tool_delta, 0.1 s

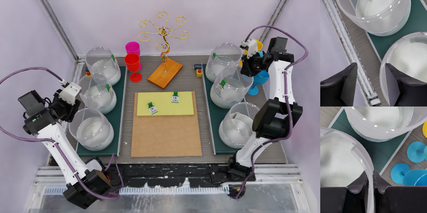R 382 741 611, -36 71 61, 81 -9 58, 7. L -386 696 397, 14 61 78, 84 35 -42, 41. Camera 955, -2 87 49, 100 2 0

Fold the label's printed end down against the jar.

R480507499491499504493 L494501509499501501499
